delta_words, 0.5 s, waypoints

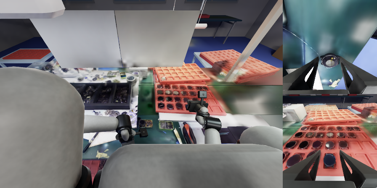R 352 532 439, 5 43 90, 100 0 -6, 55. L -74 622 199, 0 100 0, 25 0 -97, 61. Base. Camera 634, 0 72 69, 100 0 0

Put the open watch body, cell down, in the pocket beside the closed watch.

R close 1 L near 2 tipaway 0 close 1 B500500500
